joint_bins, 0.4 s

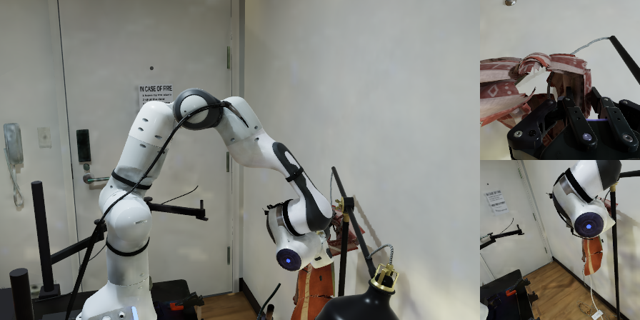R joints 10 23 -23 -132 124 99 -52, 646 72 266, 70 71 -1, 16 -15 97, 30. Camera -24 -1216 850, 26 93 -26, 96 -27 0

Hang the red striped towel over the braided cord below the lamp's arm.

128 128 128 128 128 128 128 0
